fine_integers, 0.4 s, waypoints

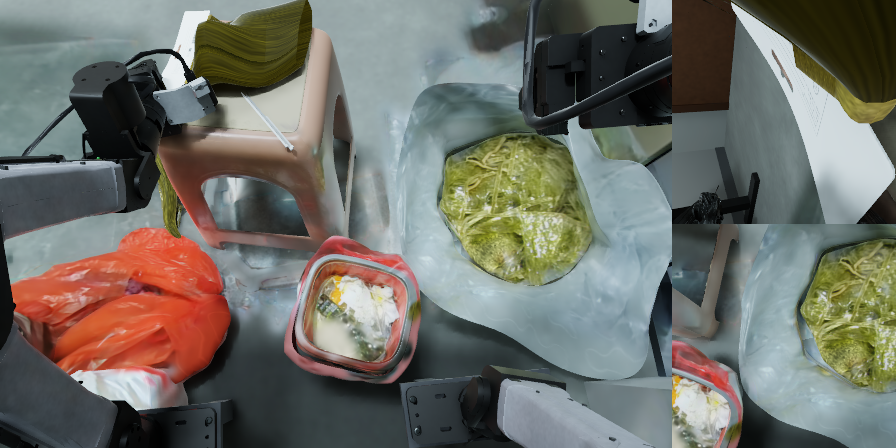R 277 -275 711, 47 1 -88, 0 -100 0, 94. L 522 205 490, 93 6 -37, -36 -12 -92, 43. Camera 75 -41 1011, 33 -3 -95, -9 -100 -1
27745,-27516,71094,-30422,-32,-7615,9400,52211,20494,49031,-16031,13664,-10236,4331

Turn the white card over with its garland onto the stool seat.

27749,-27513,71113,-30419,-32,-7629,9400,52472,20185,49366,-15984,13684,-10439,4403
